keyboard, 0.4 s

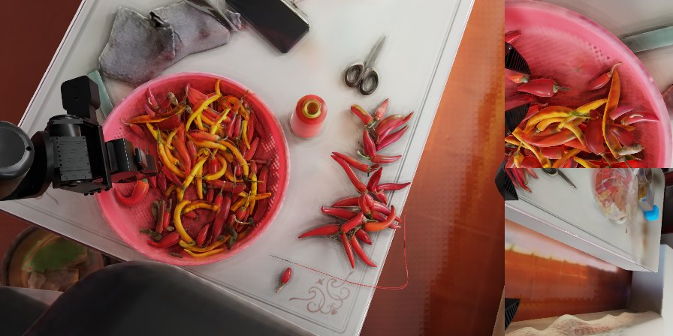R 435 769 161, 8 59 80, 99 2 -11, 94. L -200 908 162, 22 97 5, 95 -23 21, 30. Camera 967, 0 98 18, 100 0 0

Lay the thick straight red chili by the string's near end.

L> a1 f4 w4
